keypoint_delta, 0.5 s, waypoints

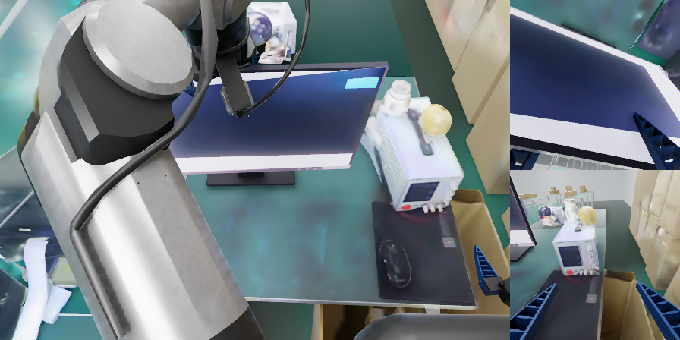R 439 707 335, -8 25 97, 100 3 8, 101. L -82 498 581, -4 94 33, -92 9 -38, 101. Camera 864, -3 80 60, 100 4 0

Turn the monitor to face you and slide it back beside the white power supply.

L506501502500499507505501495
